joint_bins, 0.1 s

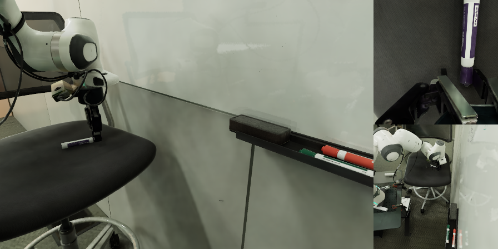R joints 21 42 6 -100 -7 143 58, 591 292 3, 0 0 -100, 47 88 0, 40. Camera 155 -373 336, 76 54 -37, 58 -82 -1

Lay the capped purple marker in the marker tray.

128 128 128 128 128 128 128 115
